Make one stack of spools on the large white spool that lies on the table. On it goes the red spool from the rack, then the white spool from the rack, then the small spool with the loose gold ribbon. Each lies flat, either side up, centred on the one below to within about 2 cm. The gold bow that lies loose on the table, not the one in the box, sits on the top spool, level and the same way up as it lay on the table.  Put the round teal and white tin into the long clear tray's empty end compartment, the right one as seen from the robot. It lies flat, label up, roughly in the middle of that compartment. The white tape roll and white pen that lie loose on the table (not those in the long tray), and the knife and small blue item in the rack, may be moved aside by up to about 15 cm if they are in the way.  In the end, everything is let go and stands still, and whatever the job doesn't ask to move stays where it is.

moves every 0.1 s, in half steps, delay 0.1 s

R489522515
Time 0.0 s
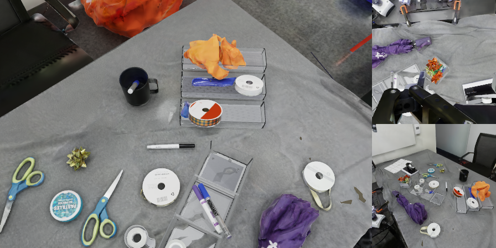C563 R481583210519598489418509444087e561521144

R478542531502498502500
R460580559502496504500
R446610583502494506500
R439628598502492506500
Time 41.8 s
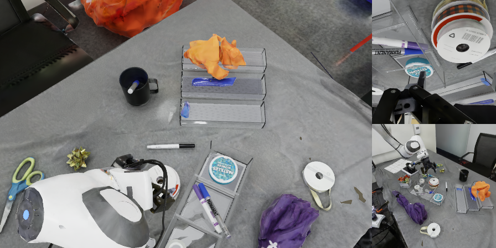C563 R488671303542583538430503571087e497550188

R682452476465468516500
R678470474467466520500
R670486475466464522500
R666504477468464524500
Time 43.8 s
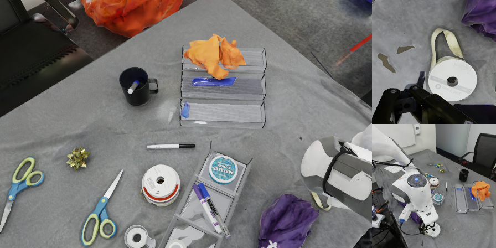C563 R588687302500600502403500523087e556545218

R504516498494502502500
R504514498
R504512500
R502508500
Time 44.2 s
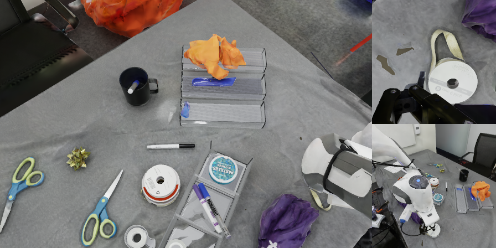C563 R588688302500600500403500523087e556546219

R500502502
hold
R498496500
R498496498
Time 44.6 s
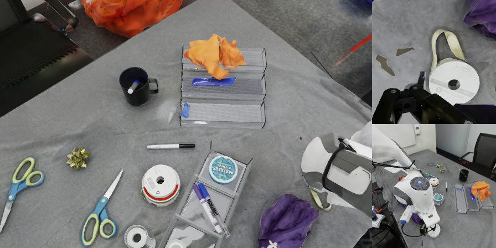C563 R588689302500600500403500523087e556547220

R500498498
R500498498
R500498498
R500498498
R500498498
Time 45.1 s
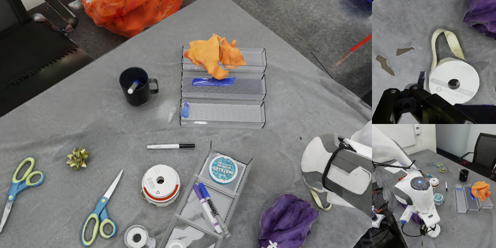C563 R588689302500600500403500524087e556547220

R500498498
R500498498
R500498498
R500498498
R500498498
R500498498
R500498498
R500516498
R500536498
R500552500
R504566504
R507562517
R510552529
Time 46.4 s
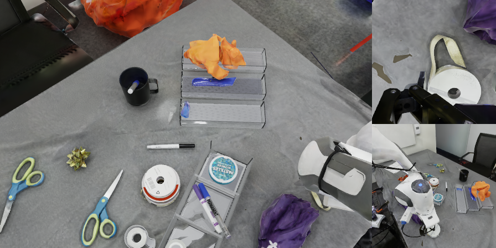C563 R588694300499600498403500524087e557549221

R511540541
R513530547506500498500
R513528549506500500500
R513528547
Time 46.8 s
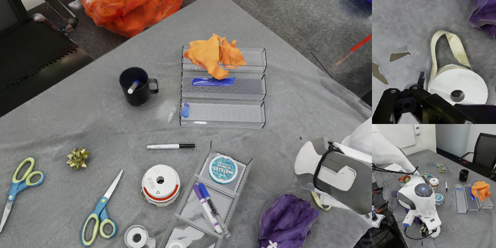C563 R589698303500600498403500524087e557553224

R510526535
R506522526
R503518518
R501516514
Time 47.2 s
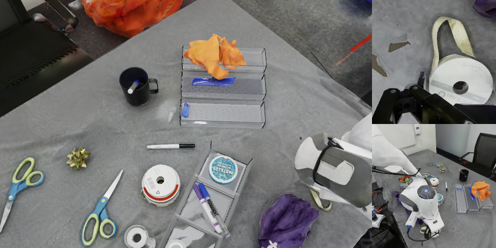C563 R590699307500600499403500524087e558555226

R501514512
R501514512
R501514510
R501510508
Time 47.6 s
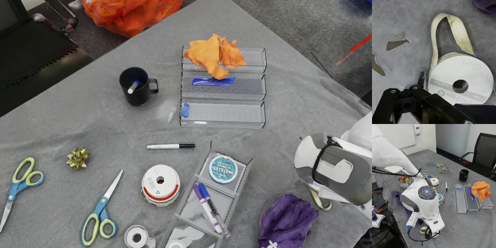C563 R590700308499600500403500525087e558556227

R502506504
hold
hold
hold
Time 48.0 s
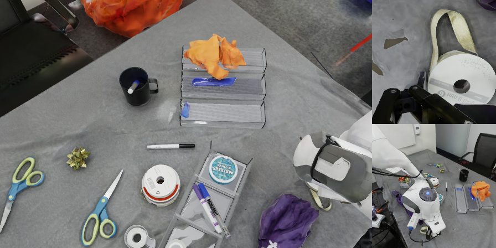C563 R590701308499600500403499524087e558558227

hold
hold
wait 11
R498498498500500500460
R498498498500500500460
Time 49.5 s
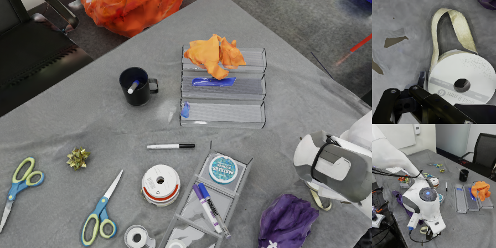C563 R590701309499600500403499524086e558558227

R498498498500500500460
R500500496500500500460
R500500496500500500460
R500500496500500500460
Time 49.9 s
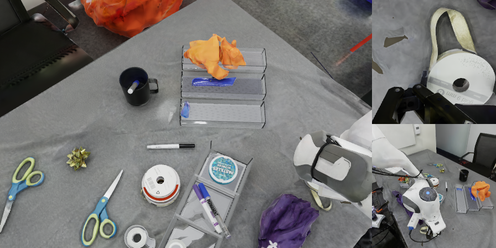C563 R590701309499600500403499524081e558558227

hold
hold
hold
hold
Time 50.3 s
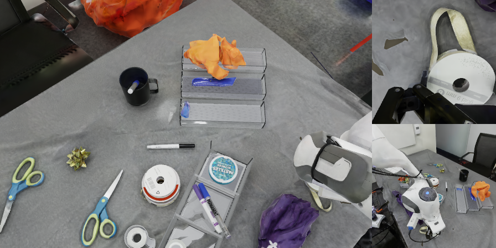C563 R590701308499600500403499524081e558557227

R502470502
R502442502
R490408499
R480382493
R435380484
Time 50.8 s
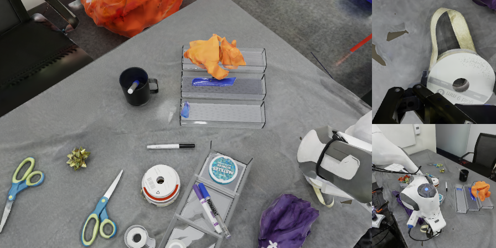C563 R589694310498600502403498524081e558553224

R391388477494502498490
R354406472492502495490
R336420471492504495490
R334436471492504495490
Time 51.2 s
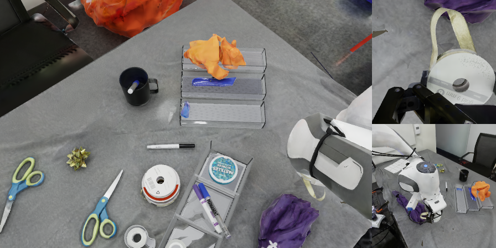C563 R573677310497600503403496522081e552543216

R340446471494504494490
R344460471494504494490
R341468475494504494490
R339478477494506494490
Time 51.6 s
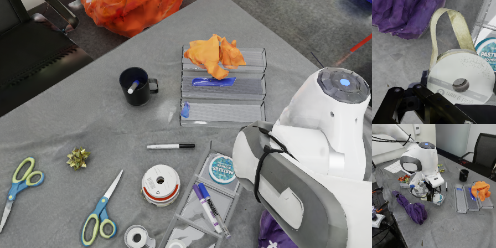C563 R545669308497600502402497522081e543537209

R337486481494506494490
R337496485496506494490
R336502489496504494490
R338514497496504494490
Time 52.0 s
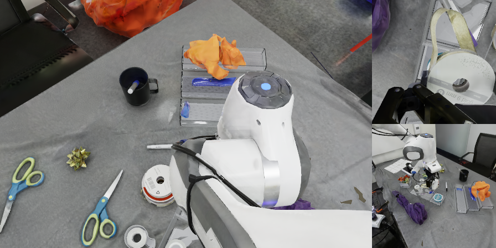C563 R521667304497600501403496522081e537536205

R339528503496504494490
R361542511497506492490
R379552516497506492490
R414550520497504490490
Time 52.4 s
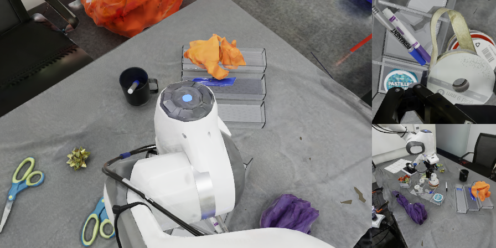C563 R492668300495600501403495522081e528539205

R440542524497504490490
R468528524497504492490
R486518523497504492490
R497512520497504492490
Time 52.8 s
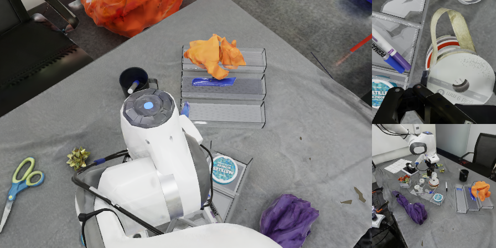C563 R483673301496600501403496522081e523543208

R499510518497504492490
R501512516497504492490
R501512514499504492490
R501512516498504494490
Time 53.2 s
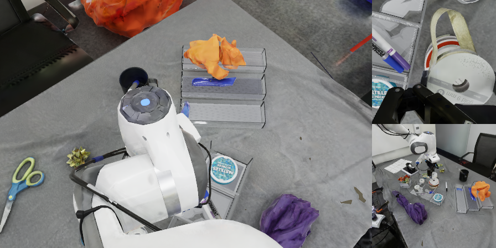C563 R482673301497600500403497523081e523544208

R501508514
R499502510
R500498506
R498496500
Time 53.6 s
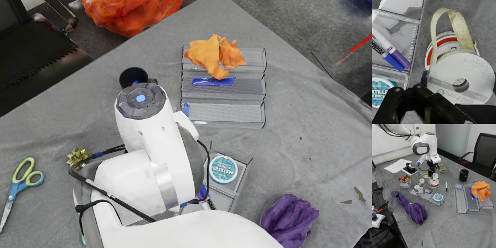C563 R483675303499600499403499524081e522546210

R498496498
R500496496
R500498496
R502498496
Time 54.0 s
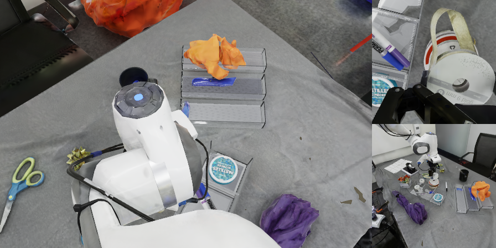C563 R482674303499600500403499524081e521546210

R502498496
R502498496
R500498496
R500498496
R500498496
R500498496
R500498496
R500498496
R500498496
R500498496
R500516496
R500534496
R500546498
R498556504
R493554512
R491550513
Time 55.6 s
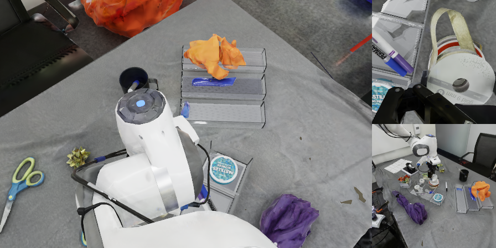C563 R484678301501600498403501524081e521547211

R489540515506500504490
R487530517506500504490
R487522517504500504490
R487518515
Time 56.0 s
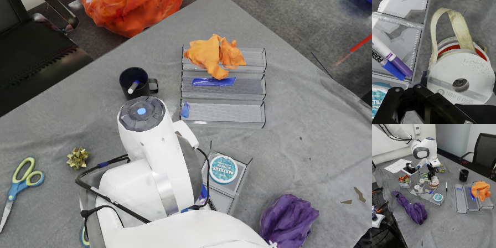C563 R484683301501600498403502524081e520549212

R487516515
R487516515
R489516517
R489514515
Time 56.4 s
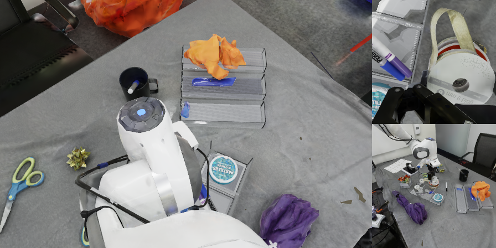C563 R484683301501600498403501524081e520549212

R493510514
R495506512
R497502508
R500500506
